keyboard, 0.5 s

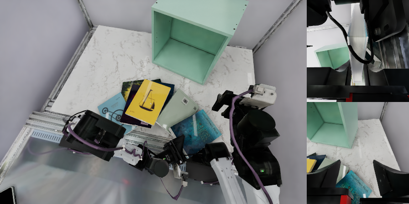R 288 467 232, 27 21 94, 96 3 -28, 81. L 133 659 119, 87 22 45, -22 97 -7, 25. Camera 717, 0 91 42, 100 0 0

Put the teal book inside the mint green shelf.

R> x1 L> d1 r1 k1 j1 x25
